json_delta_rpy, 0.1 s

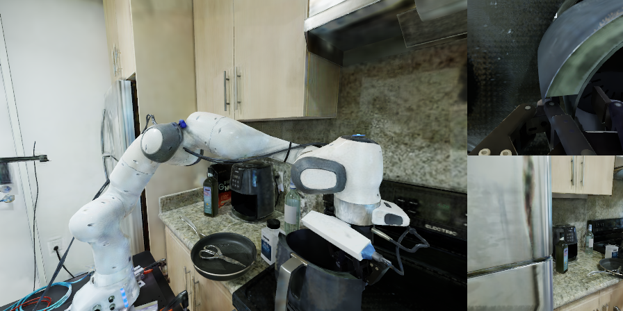R 430 -591 180, 7 -1 -100, 27 96 1, 39. Camera -48 -737 549, 62 77 -15, 78 -62 -1

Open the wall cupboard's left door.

{"arm": {"position": {"x": 0.0, "y": 0.1, "z": 6.1}}}
